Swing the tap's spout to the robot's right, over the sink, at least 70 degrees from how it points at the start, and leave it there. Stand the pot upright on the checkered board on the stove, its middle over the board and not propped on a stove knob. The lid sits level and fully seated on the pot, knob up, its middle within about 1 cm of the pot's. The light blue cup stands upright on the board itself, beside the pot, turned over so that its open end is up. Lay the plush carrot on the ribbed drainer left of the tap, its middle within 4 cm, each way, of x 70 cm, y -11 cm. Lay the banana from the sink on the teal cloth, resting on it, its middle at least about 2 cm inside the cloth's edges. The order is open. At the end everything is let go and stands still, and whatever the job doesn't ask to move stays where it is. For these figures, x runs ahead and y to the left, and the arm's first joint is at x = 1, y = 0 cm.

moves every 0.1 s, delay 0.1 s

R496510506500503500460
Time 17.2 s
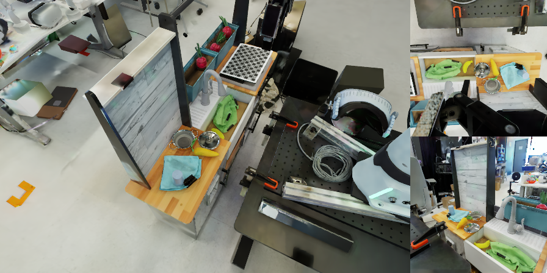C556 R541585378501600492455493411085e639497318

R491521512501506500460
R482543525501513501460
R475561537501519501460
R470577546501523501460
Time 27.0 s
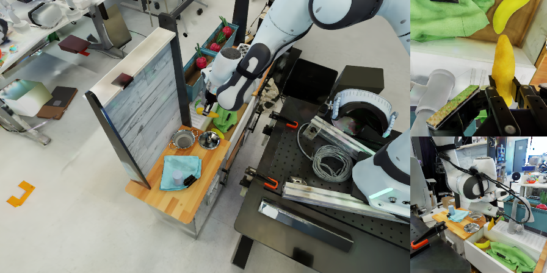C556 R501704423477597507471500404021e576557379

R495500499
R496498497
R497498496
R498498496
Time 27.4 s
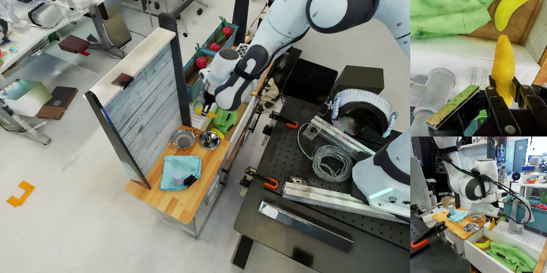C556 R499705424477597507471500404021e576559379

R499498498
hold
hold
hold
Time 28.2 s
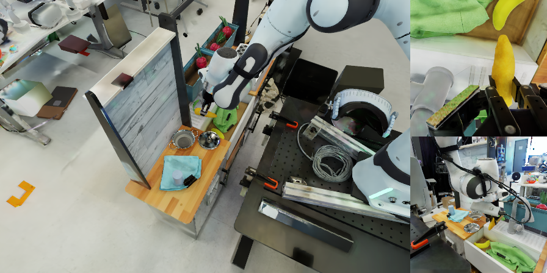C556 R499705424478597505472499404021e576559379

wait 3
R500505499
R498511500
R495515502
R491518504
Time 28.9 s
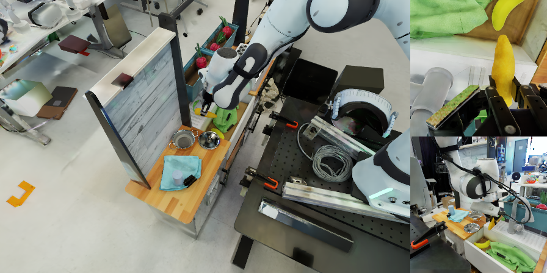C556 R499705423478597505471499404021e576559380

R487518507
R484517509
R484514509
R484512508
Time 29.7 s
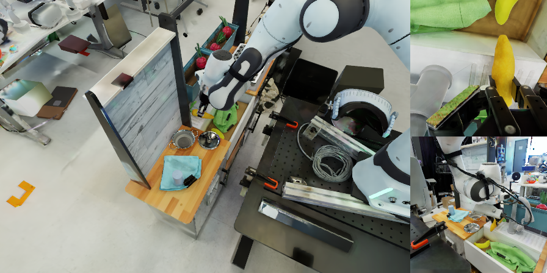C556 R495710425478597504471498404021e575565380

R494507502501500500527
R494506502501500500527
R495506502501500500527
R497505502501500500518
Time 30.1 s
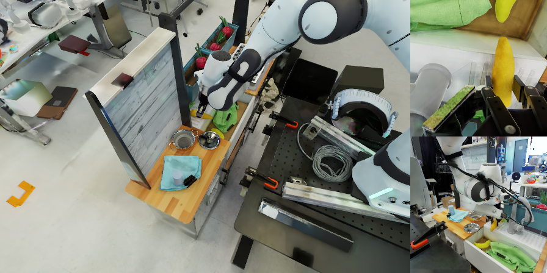C556 R494710426478597505471498404034e574566380

R499503502501500499509
R501501503
R502499502
R501498501
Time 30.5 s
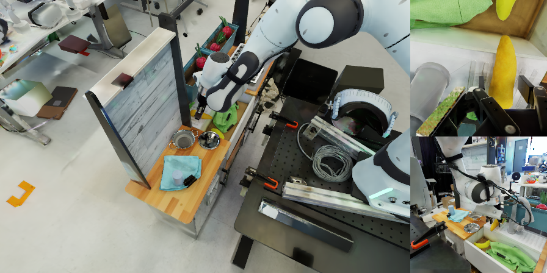C556 R493712426478597505472499404048e573568379

R502499500
R502499499
R501499499
R501499499
R504485498
R507472497
R516453490498508501485
R526438483497515501485
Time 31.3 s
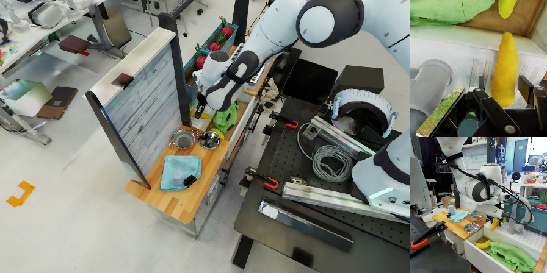C556 R493709427478597506471499404047e573565379

R538439470494529503487
R548446459492540504500
R549458449491550505500
R546467443490554505500
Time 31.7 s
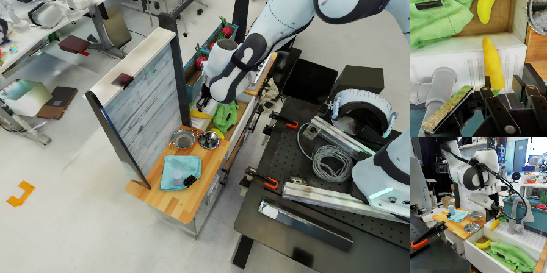C556 R499696422476597506445492417032e575550375

R529476439490557505500
R513482438490557505500
R496488440491557505500
R485493442491556505500
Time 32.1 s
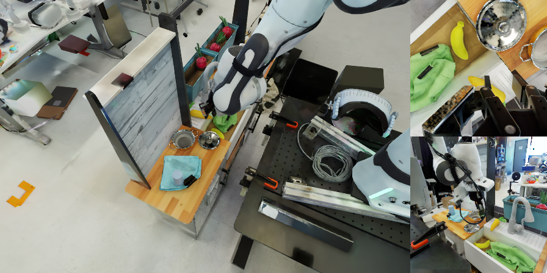C556 R504691403476597508407480469032e571540361

R478501447492556506500
R475508451492555506500
R474520463494549505500
R472532474495544504500
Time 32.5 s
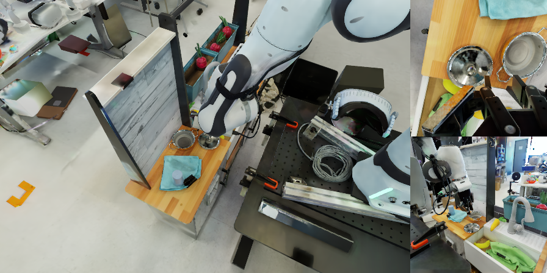C556 R497691386477597510405475518032e563540347

R477536487496533503500
R482536496497525502500
R491527505499515501500
R497517510499509500500
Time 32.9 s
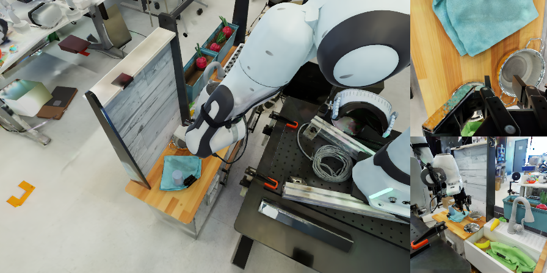C556 R489698378477596513417474548032e556547335

R500510510500505500500
R502505508499503500500
R503504506
R504504504
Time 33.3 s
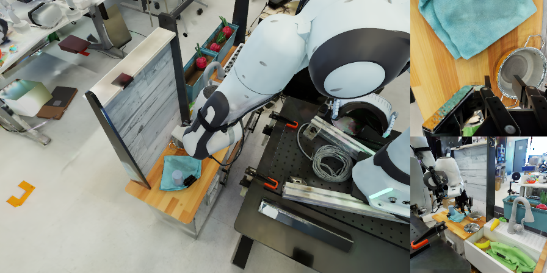C556 R488700380477596514419473552032e554550334

R504504503
R503504503
R502503502
hold
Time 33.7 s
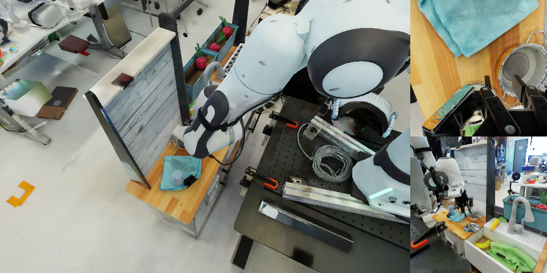C556 R489701381478597514420474554032e554551334

hold
R498500498
R498499498
hold
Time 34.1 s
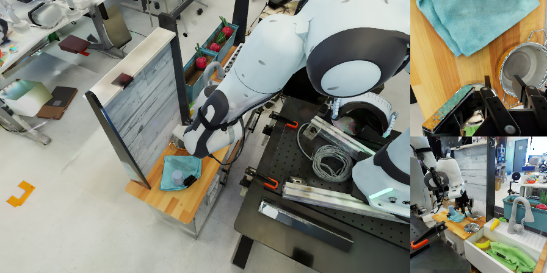C556 R489702381478597514420474554032e554551335

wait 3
R497512504
R494524507
R492528508
R492529509
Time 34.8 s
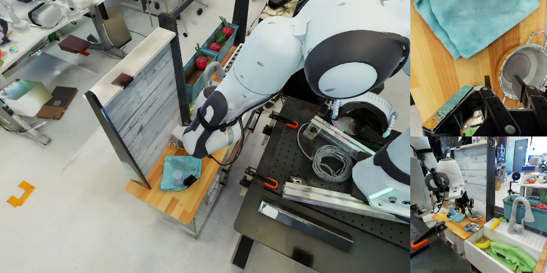C556 R488705381478597514420474554032e553554336

R493523507
R493517505
R493510503
R494505502
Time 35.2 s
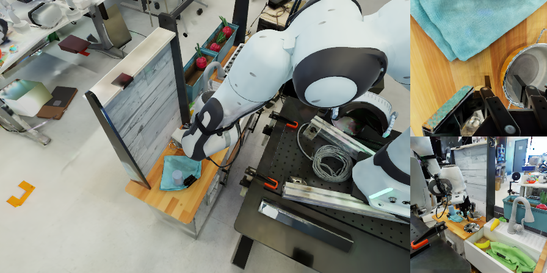C556 R487710383478597514420474555032e552559337

R496502501
R497501500
R498501500501499500468
R499501500501499499468
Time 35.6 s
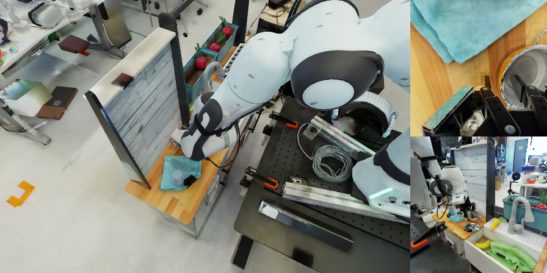C556 R486711383478596514420474554030e552561337

R500501500501499499471
R500501501500500500481
R500500501501500500491
R501500501501501500493
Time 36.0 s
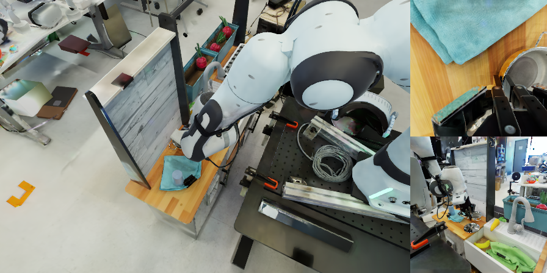C556 R486711383478597514420474553007e552561337

R501500501501501500494
R501500501501501500494
hold
hold
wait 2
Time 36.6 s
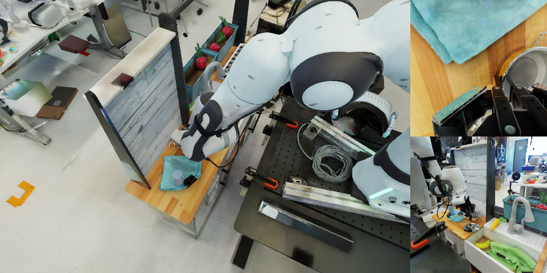C556 R486711383478596514420474554007e551561337

R510491495
R519482490
R537466483
R552450475
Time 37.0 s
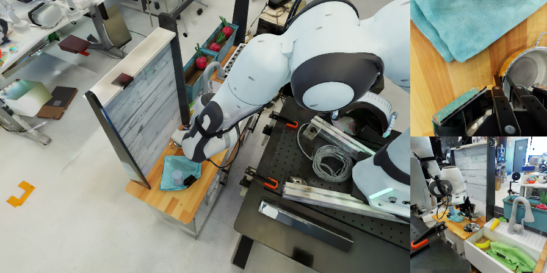C556 R489710383478596516420473554007e553558338

R567446488498498500494
R578445505497496499494
R583452534497495499494
R583460556497493499494
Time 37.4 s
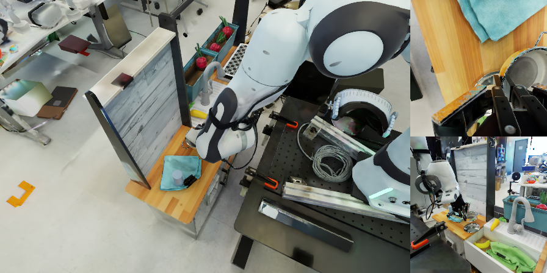C556 R506701382479597516420474555007e560547348

R576467571498493500494
R569472576499492500494
R560475576499492500494
R554478572499492500494
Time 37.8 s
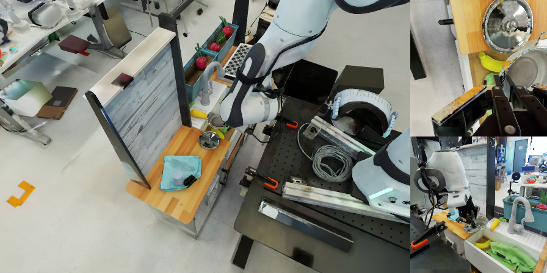C556 R526697405480597514419475553007e574540367

R549480569498492500494
R547481572498491500494
R545481577498491500494
R544482581498492500494
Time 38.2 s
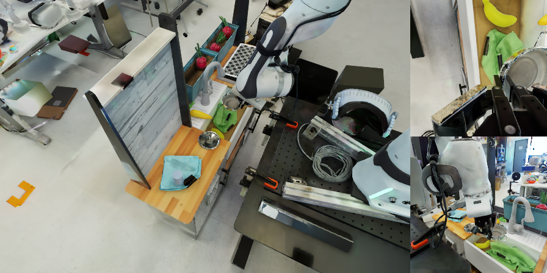C556 R543694428481597513416477549007e588538379

R541483584498492500494
R537484586498492501494
R532486588499492501494
R528490591499492501494
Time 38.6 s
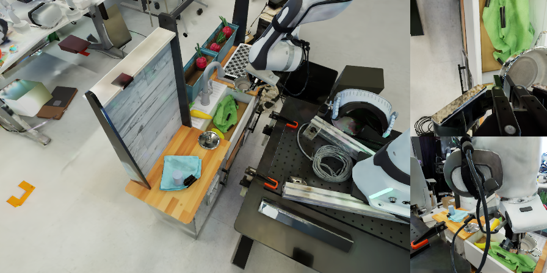C556 R558690453481598511414479546007e598539385

R523496587499492501494
R519501582499492501494
R512510563499494501494
R506518546500495501494
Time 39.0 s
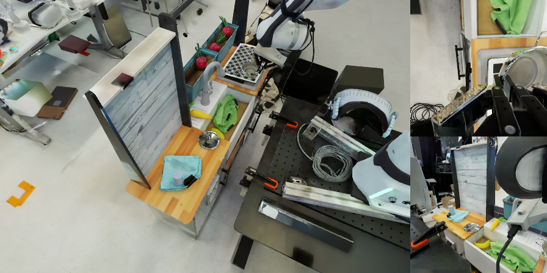C556 R568688477482598509412480543007e604545391

R500516527500495501494
R495511515500495502494
R494503509500496502494
R494496506500496502494
